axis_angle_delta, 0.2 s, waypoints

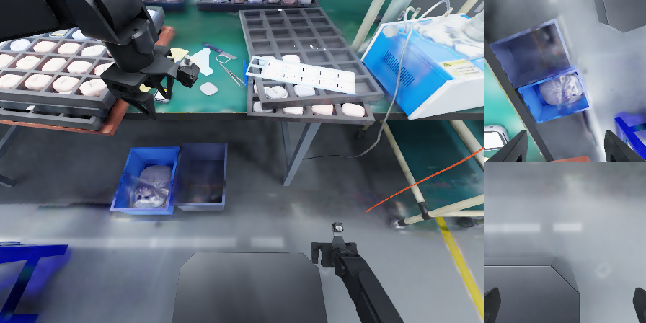R 306 -272 -362, 43 -1 -90, 0 -100 1, 99. L 508 195 121, -1 0 -100, -94 33 0, 54. Base. Camera 219 25 399, 50 1 -87, 1 -100 -1

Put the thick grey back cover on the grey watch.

right position: 0.0 0.0 0.0; rotation: -0.38 -0.89 0.25 0.1; gripper: 10.0
left position: 0.0 0.0 0.0; rotation: -0.55 0.71 -0.43 0.1; gripper: 5.6
base: 1.0 -0.2 0.0
